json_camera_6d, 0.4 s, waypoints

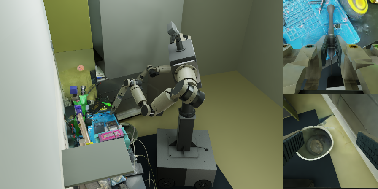R -109 -51 2551, -59 65 48, 6 -56 83, 76. L -236 139 1981, -43 71 56, 15 -56 82, 12. Base. Camera 1257, 0 -83 -56
{"right": {"position": [-0.109, -0.051, 2.551], "rotation": [-0.807, -0.514, -0.292, 0.055, -0.558, 0.828], "gripper": 0.076}, "left": {"position": [-0.236, 0.139, 1.981], "rotation": [-0.891, -0.433, -0.133, 0.150, -0.558, 0.817], "gripper": 0.012}, "base": [0.000, 0.000, 0.000]}

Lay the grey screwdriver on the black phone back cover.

{"right": {"position": [-0.109, -0.051, 2.551], "rotation": [-0.807, -0.513, -0.293, 0.054, -0.558, 0.828], "gripper": 0.076}, "left": {"position": [-0.245, 0.129, 1.939], "rotation": [-0.870, -0.491, -0.056, 0.256, -0.545, 0.799], "gripper": 0.000}, "base": [0.000, 0.000, 0.001]}
